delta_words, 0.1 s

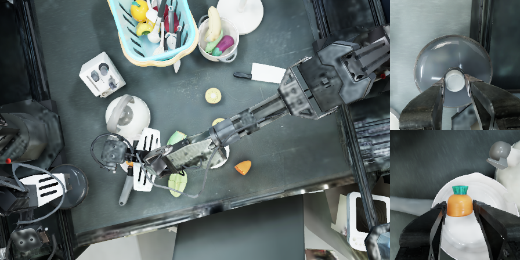R -168 687 -43, -60 80 -5, 13 16 98, 33. L -334 633 -111, 5 99 -16, -96 1 -28, 26. Camera 727, 0 100 6, 100 0 0

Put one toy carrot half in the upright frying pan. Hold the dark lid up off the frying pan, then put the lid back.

R right 1 down 11 tipright 1 close 14 L right 0 close 13
